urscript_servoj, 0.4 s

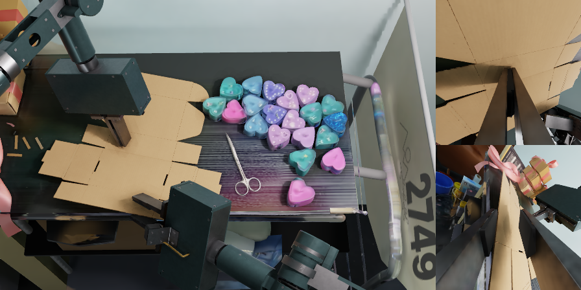R joints -78 83 29 -94 -2 26 -31, 369 122 51, 55 76 -36, 69 -17 70, 26. L joints -138 -98 131 -43 -49 98 -16, 513 165 19, -38 -24 -89, -23 -91 35, 0. Camera 62 3 947, 42 0 -91, -1 -100 0
servoj([-1.3558, 1.4513, 0.5035, -1.6433, -0.0376, 0.4586, -0.5478]) # right
rq_move(173) # right
servoj([-2.4042, -1.7023, 2.2842, -0.7514, -0.8612, 1.7020, -0.2734]) # left
rq_move(255) # left

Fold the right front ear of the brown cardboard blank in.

servoj([-1.2093, 1.4190, 0.5032, -1.6858, 0.1928, 0.5613, -0.5343]) # right
rq_move(235) # right
servoj([-2.4076, -1.6880, 2.3230, -0.7582, -0.8990, 1.6880, -0.2962]) # left
